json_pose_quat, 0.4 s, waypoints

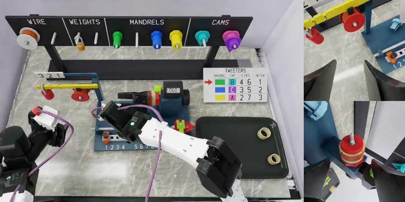R 375 2 151, 78 -10 -62, 62 2 78, 85. L 289 289 199, 89 -31 -34, -38 -91 -17, 57. Camera -24 5 951, 46 -3 -89, -2 -100 3
{"right": {"position": [0.375, 0.002, 0.151], "rotation": [0.342, 0.646, 0.626, 0.274], "gripper": 0.085}, "left": {"position": [0.289, 0.289, 0.199], "rotation": [0.045, 0.792, -0.210, 0.572], "gripper": 0.057}}

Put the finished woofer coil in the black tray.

{"right": {"position": [0.413, -0.007, 0.125], "rotation": [0.346, 0.648, 0.622, 0.272], "gripper": 0.086}, "left": {"position": [0.290, 0.288, 0.199], "rotation": [0.046, 0.792, -0.212, 0.571]}}
